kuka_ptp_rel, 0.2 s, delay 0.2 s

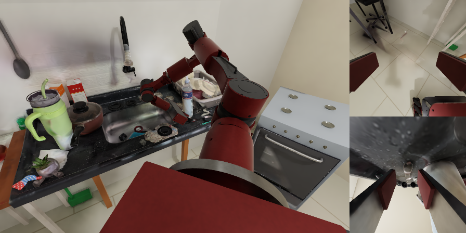R joints 8 29 -42 -84 81 102 -19, 242 -783 33, -56 -52 -65, 68 -74 1, 33. L joints -66 -89 107 -128 18 56 -16, 470 417 -130, 76 -1 -65, 0 -100 2, 92. Torso joints 569. Base. Head -69 37. Camera 52 -54 606, 28 -75 -60, -93 -36 1

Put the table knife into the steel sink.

R: PTP_REL {A1 -0.20, A2 -0.12, A3 -0.07, A4 0.03, A5 -0.10, A6 -0.24, A7 -0.03}
R: GRIP(32.2)
